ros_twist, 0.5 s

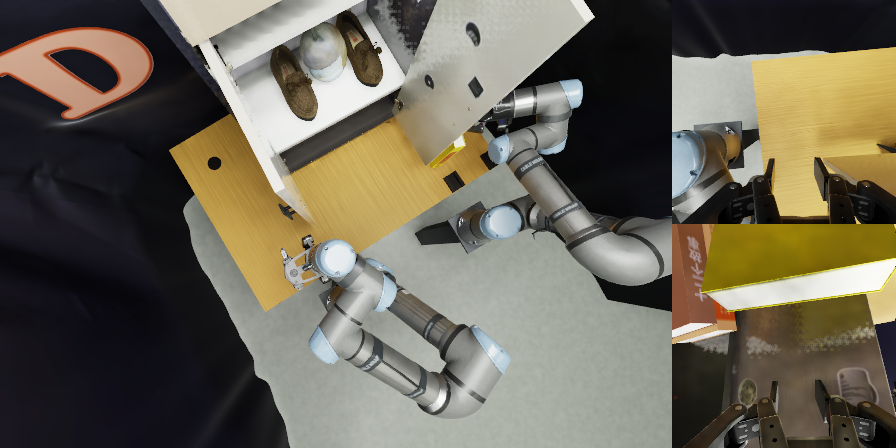R 389 -285 356, 45 78 -43, -87 50 0, 42. L 217 312 363, 8 23 -97, 99 -8 7, 45. Camera 204 233 1288, 7 -4 -100, -50 -87 0

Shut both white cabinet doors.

right_twist: {linear: {x: 0.000, y: 0.000, z: 0.000}, angular: {x: 0.00, y: 0.00, z: 0.00}}
right_gripper: {position: 0.042}
left_twist: {linear: {x: 0.046, y: 0.051, z: 0.062}, angular: {x: -0.25, y: -0.24, z: 0.48}}
left_gripper: {position: 0.045}
